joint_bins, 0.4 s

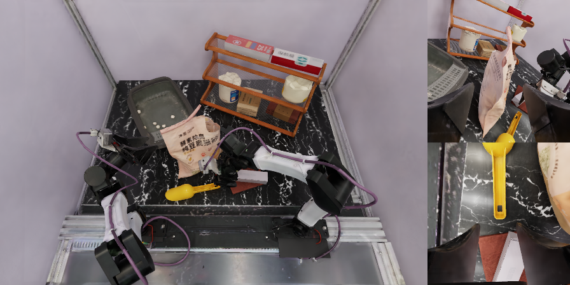R joints 51 92 58 -31 -29 -45, 168 -2 71, -15 59 -79, 97 23 -1, 50. L joints 30 42 13 60 70 -53, 229 246 264, 73 -66 18, -67 -63 41, 74. Camera -174 4 948, 51 2 -86, 1 -100 -2

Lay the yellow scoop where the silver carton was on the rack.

133 140 119 151 130 134 150 128 128 128 128 128 128 224
